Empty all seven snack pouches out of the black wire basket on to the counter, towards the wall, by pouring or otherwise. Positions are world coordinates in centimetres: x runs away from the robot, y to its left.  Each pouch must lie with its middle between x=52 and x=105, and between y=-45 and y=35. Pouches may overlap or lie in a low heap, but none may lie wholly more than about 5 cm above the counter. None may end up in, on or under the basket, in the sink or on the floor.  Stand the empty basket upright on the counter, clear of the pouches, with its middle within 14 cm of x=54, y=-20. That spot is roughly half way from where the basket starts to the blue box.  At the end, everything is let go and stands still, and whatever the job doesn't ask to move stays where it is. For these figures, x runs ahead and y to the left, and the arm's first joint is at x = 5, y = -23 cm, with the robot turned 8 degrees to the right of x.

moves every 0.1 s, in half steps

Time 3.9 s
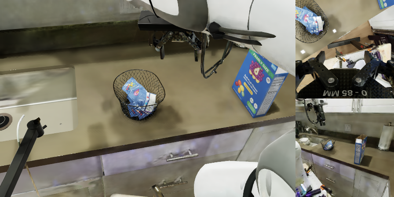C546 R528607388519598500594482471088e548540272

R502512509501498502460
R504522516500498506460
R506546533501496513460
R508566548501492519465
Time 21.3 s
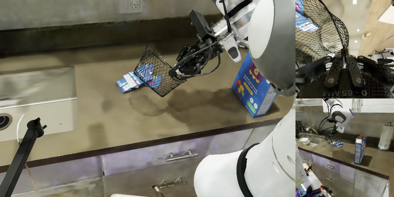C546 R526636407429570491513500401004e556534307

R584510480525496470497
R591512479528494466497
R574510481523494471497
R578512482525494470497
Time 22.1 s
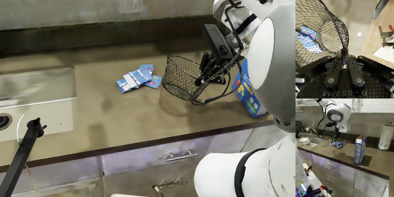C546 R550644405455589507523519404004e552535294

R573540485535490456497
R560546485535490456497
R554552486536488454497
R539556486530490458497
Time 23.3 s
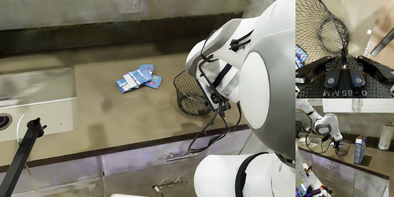C546 R561663402487595530539532414004e549536289

R497520510
R498522506
R499518504
R499516502
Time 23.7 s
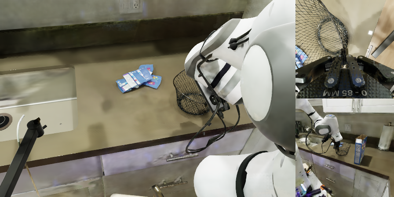C546 R561664403487594531539533414004e549535291

R498514499
R498514499
R498512499
R498512499
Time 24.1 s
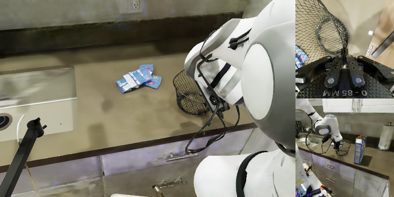C546 R561664403487594531539534414004e550535292

R498512499
R499512498
R499510498
R499506498
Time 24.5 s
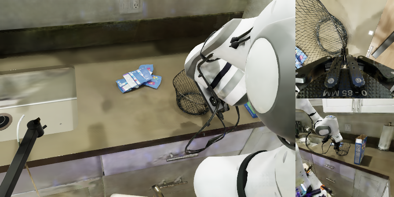C546 R561666404487594531539534415004e551535293

R499504498
hold
hold
R498502499498498499537
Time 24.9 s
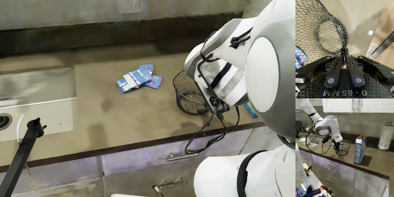C546 R561666403487594531539534414005e551535293

R498502499498498499537
R498500499500498500535
R500490506502500501526
R502482509504500499517
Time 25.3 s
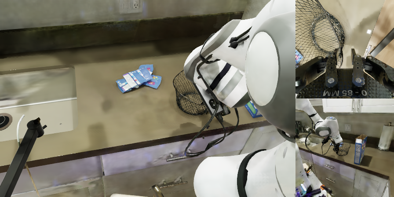C546 R561668402486595529540532414037e551535295

R501480511504502499508
R502482509
R503484505
R502490501
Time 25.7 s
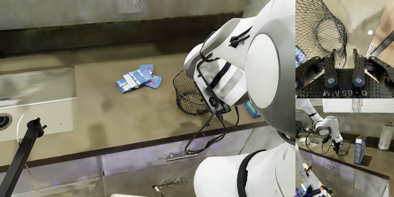C546 R561666404486594530540533415041e551535294

R502494499
R501500496
R502502494
R502504494
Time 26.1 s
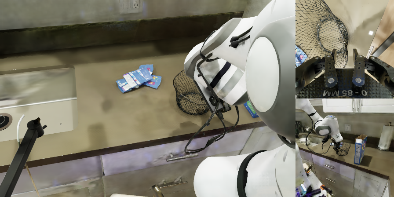C546 R561665404486594531540534415041e551535293

R503486488
R507466483
R508426479498500499523
R506394477500500500523
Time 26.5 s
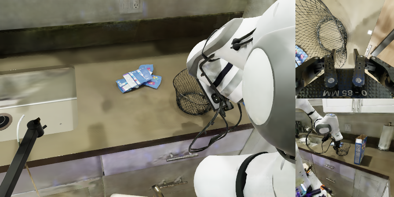C546 R562661402487595530540533414048e549536287

R505370481502500501540
R502356484502500501536
R501394490502500501527
R500436494500500500519
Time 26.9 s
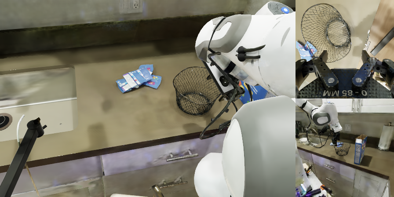C546 R562643400487594531539534415083e542541272

R499474496500498500510
R500494500
hold
hold
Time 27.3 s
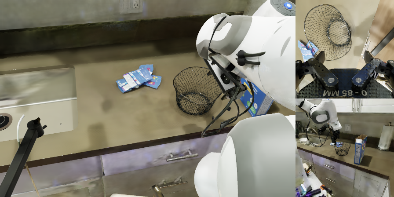C546 R562641400487594532540534415088e541543269

hold
hold
R501500504
R498500506
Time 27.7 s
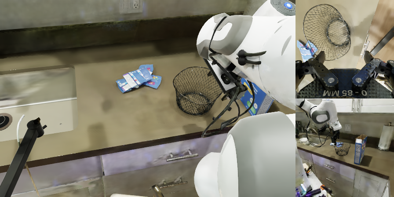C546 R562642400487594531540533415088e541542270

R498498506
R497498503
R497500503
R498500501
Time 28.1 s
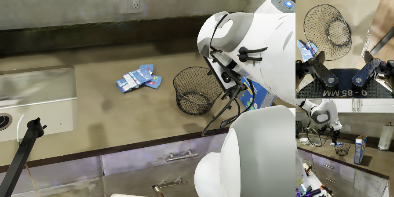C546 R562641400487594531540533414088e542542270

hold
hold
hold
hold
hold
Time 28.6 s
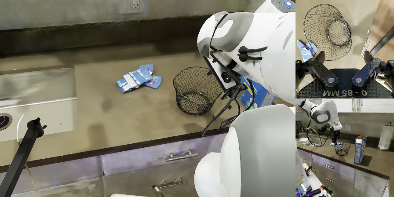C546 R562641400486594530540533415088e542542271

hold
hold
hold
hold
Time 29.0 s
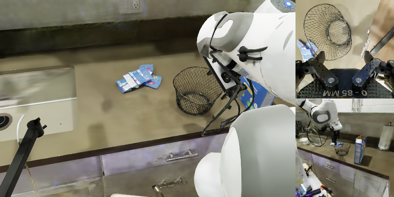C546 R562641400486594530540533415088e542542271

hold
hold
hold
hold
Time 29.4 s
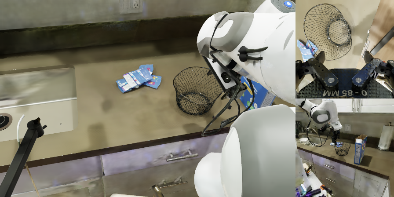C546 R562641400486594530540533415088e542542271

done
